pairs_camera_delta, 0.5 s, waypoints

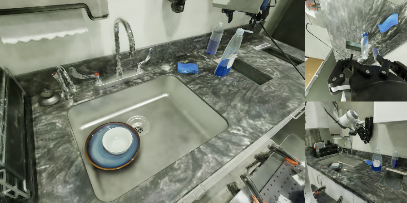R 341 -296 616, 35 39 85, -72 -47 51, 88. Camera 479, 7 -71 -70

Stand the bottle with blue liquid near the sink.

position x=+7 y=-27 z=+34 rotation rx=+5.1 ry=+6.4 rz=+6.9
